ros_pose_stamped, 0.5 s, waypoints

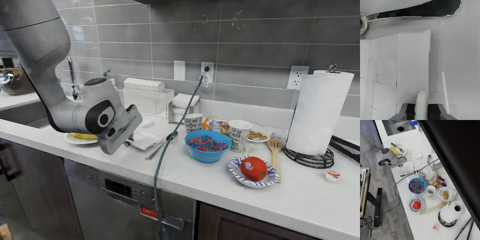R 508 200 31, 37 6 -93, -91 -16 -37, 10. Camera 137 -371 400, 72 58 -38, 64 -77 1
pose: {position: {x: 0.5082, y: 0.1998, z: 0.0310}, orientation: {x: -0.751, y: 0.632, z: -0.125, w: 0.144}}
gripper: {position: 0.0099}

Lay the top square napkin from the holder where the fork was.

pose: {position: {x: 0.4767, y: 0.1934, z: 0.0278}, orientation: {x: -0.745, y: 0.638, z: -0.121, w: 0.150}}
gripper: {position: 0.0051}
